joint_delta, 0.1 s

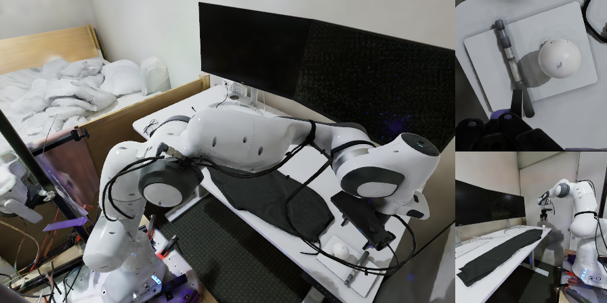R joints -47 23 0 -83 1 106 -25, 463 -494 148, 0 0 -100, 36 93 0, 74. Camera -37 -471 773, 53 53 -66, 70 -71 0

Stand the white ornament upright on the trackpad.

R499494501491500503496499
